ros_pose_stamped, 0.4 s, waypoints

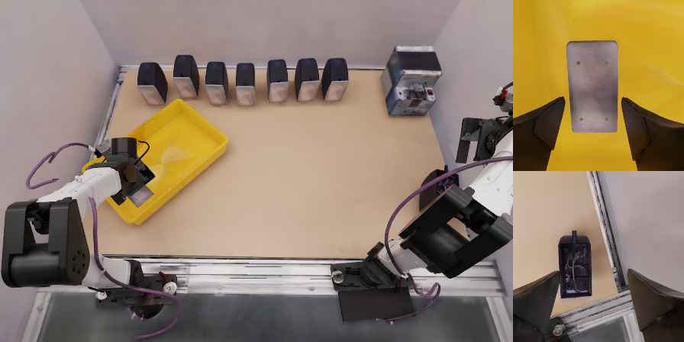R 216 -557 210, 47 -31 -83, -33 -93 17, 82. L 292 347 27, 41 39 -83, 68 -73 -1, 69. Camera -117 -5 842, 47 -2 -88, -6 -100 -1
right_pose: {position: {x: 0.2164, y: -0.5572, z: 0.2098}, orientation: {x: 0.946, y: -0.137, z: 0.265, w: 0.127}}
right_gripper: {position: 0.0825}
left_pose: {position: {x: 0.2922, y: 0.3469, z: 0.0266}, orientation: {x: -0.890, y: -0.347, z: -0.273, w: 0.113}}
left_gripper: {position: 0.0688}

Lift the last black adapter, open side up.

right_pose: {position: {x: 0.1951, y: -0.5339, z: 0.1780}, orientation: {x: 0.964, y: -0.144, z: 0.210, w: 0.078}}
right_gripper: {position: 0.0824}
left_pose: {position: {x: 0.2921, y: 0.3469, z: 0.0265}, orientation: {x: -0.890, y: -0.347, z: -0.272, w: 0.113}}
left_gripper: {position: 0.0684}
